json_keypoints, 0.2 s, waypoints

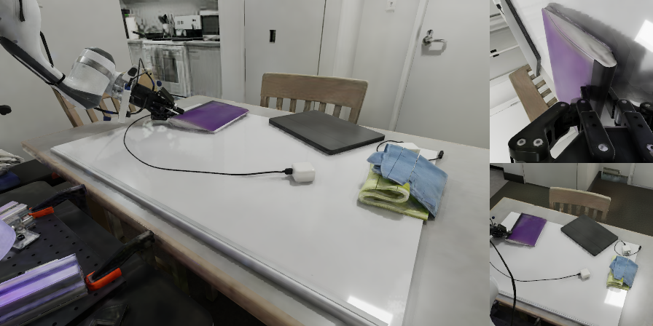R 625 296 35, 56 -69 -47, -3 55 -84, 25. Camera 43 -451 312, 70 55 -46, 61 -79 -1
{"arm": {"points": [558.4, 378.7, 91.4, 626.0, 284.0, 54.1, 624.6, 309.0, 16.1]}}

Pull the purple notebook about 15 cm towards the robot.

{"arm": {"points": [554.6, 378.7, 97.7, 617.3, 288.6, 48.4, 617.5, 299.9, 31.9]}}
